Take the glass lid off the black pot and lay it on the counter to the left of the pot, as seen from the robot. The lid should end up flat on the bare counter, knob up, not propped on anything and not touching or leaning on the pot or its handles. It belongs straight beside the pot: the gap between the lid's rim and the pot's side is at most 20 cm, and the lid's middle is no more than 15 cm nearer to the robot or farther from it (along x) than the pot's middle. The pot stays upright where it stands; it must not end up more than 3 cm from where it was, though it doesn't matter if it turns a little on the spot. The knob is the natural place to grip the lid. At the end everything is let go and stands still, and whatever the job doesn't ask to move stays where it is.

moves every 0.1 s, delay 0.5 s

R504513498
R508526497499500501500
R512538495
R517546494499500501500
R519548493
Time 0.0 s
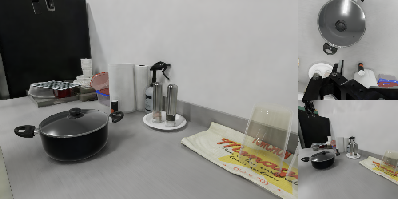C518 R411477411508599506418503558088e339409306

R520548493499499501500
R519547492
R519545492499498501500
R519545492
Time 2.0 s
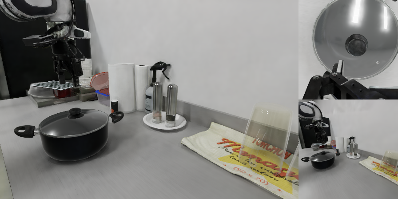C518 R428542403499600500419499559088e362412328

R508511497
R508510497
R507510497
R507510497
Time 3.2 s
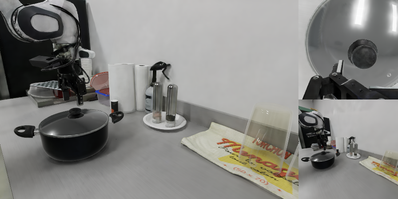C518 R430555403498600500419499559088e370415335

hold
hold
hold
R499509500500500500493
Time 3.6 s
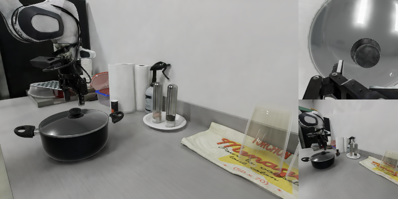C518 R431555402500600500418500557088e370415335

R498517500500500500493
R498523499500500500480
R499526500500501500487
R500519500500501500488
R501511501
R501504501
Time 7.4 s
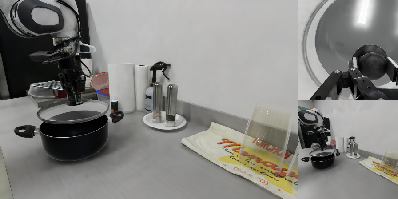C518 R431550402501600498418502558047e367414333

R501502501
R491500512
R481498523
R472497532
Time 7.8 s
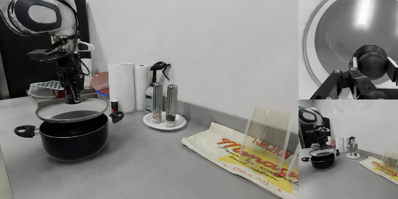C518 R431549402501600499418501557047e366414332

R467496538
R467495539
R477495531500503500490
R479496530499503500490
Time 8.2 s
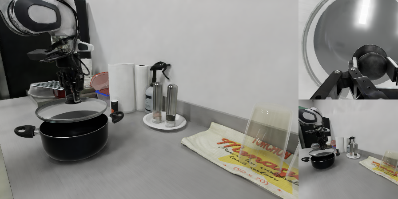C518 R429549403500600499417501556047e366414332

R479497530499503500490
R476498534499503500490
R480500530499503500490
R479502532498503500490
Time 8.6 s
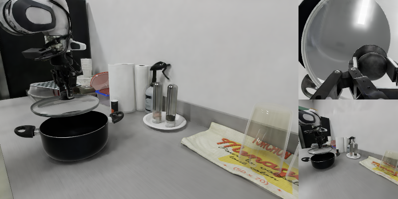C518 R417548414500600500417500555047e364414334

R478504534498503500490
R476506538498503500490
R482506533498502500490
R481507533497502500490
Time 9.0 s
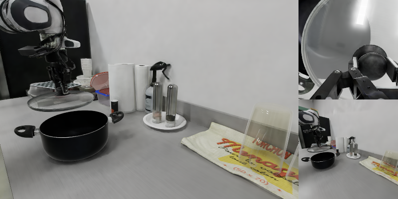C518 R409546422500600501417500555047e362414336

R481507534497502499490
R478508538497502499490
R483507533498502498490
R482512534498502498490
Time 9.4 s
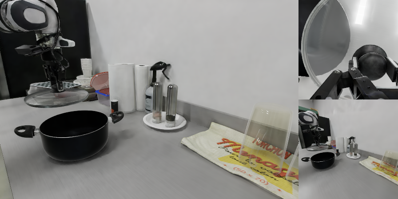C518 R400546430499600502417498556047e362415339

R482516534497502498490
R479520537497502498490
R484518531497502499490
R487527528498502499490
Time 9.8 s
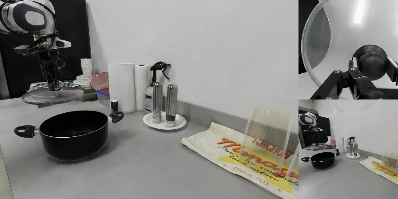C518 R392547439499600502417498556047e362416343

R491536525498503498490
R492544525498503498490
R495538523499502498490
R498543521
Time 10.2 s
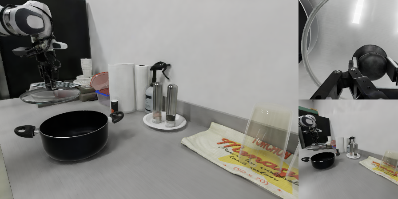C518 R384550447499600501417498556047e362419349

R502547518500502497490
R505553515501502497490
R506546513501502497490
R506545512500502497490
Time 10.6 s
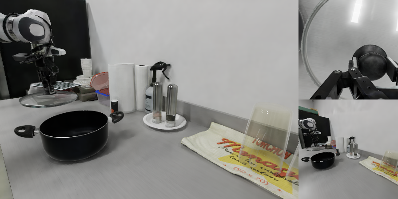C518 R379558451498600499417499556047e364424356

R506540511500502497490
R505536511501502497490
R505533510501501497490
R505529509501501497490
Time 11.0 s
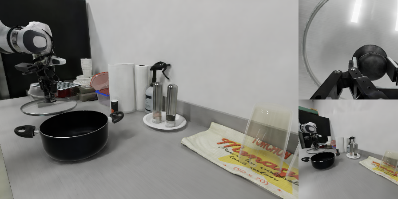C518 R377569453498600499417499556047e366429363

R505526508500501497490
R505522508500501497490
R505520508501502497490
R505518508501502497490
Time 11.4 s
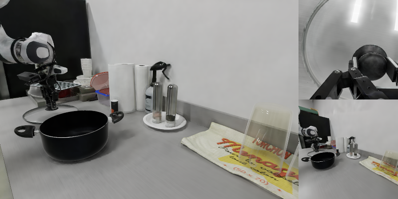C518 R377578454498600499418499557047e367435368

R505518507501502497490
R505518506500501497490
R505518506500501497490
R505516505501501497490
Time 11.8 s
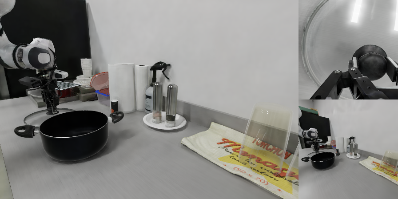C518 R377583454497600499417499556047e368437370

R505514505501501497490
R505512505501501497490
R505510505500501497490
R505510505500501497490
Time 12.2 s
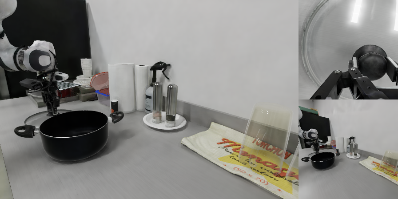C518 R377585455497600499418499557047e368439372

R505510504500501497490
R504509503
R502507503
R501504502
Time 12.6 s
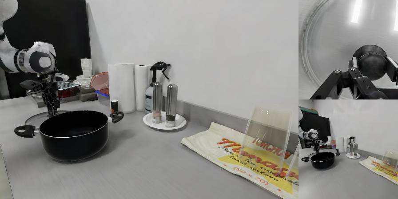C518 R377586455497600499418498557047e368440372

R500503500
R500503499
R500503498
R500503498
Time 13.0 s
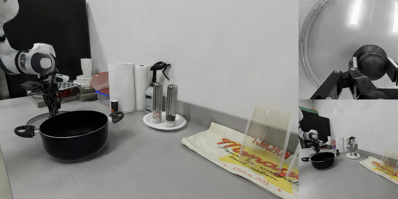C518 R378588456500600499418500557047e368441373

R500503498
R500503498
R500503498
R500503498
R500503498500500500517
R500503498500500500517
R500503498500500500517
R500503498500500500511
hold
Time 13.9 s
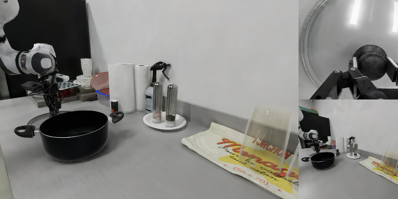C518 R379588456500600499418500557047e368441374

R499497500
R499495501
R499495501
R499495500
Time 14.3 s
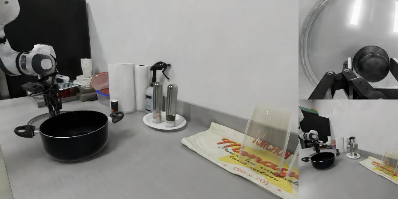C518 R379589456500600499418500557065e368442374

R499496500
R500496499
R500497498
R500488498499500500524
R499479497499500500524
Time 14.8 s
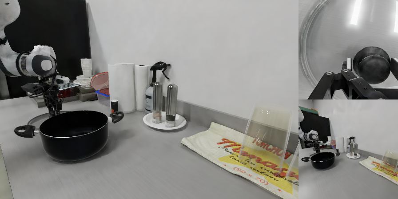C518 R379589456500600500418500557065e368442374

R499460496499500500522
R498443494498500501512
R496433491
R495430489
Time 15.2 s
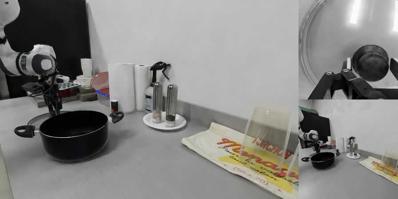C518 R379588457500600500418500557067e368441374

R495450487498500503500
R495473486498500503500
R496493487498499503500
R496504489498499504500
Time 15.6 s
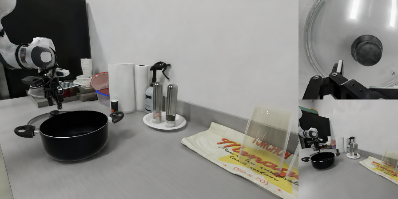C518 R380576459502600501418501557089e366436369

R496506491498499504500
R496505493499499504500
R497503496499499503500
R498501498
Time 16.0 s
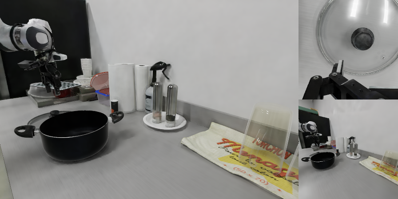C518 R380562458504600501419502558089e364429363

hold
hold
hold
hold
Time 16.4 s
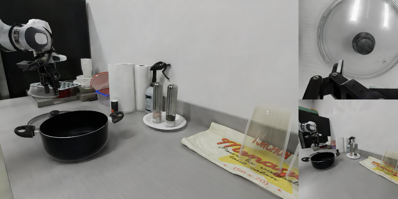C518 R379563456501600500418501558089e364428362

hold
hold
hold
hold
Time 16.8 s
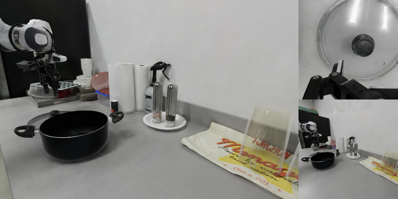C518 R378563456500600499418500557089e365428362

hold
hold
hold
hold
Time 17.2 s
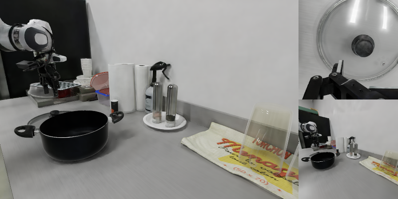C518 R378564456500600499418500557089e365428362

hold
hold
hold
hold
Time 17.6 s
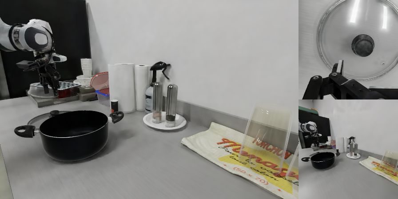C518 R379563456500600499418500557089e365428362

done
